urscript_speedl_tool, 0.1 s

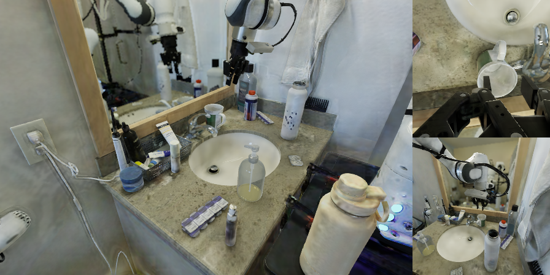R 108 255 908, -17 98 6, -72 -8 -69, 41. Camera 497, 0 50 86, 100 1 0

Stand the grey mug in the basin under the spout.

speedl(in_tool([-0.066, -0.038, 0.119, 0.04, 0.01, 0.19]), a=5)
rq_move(132)
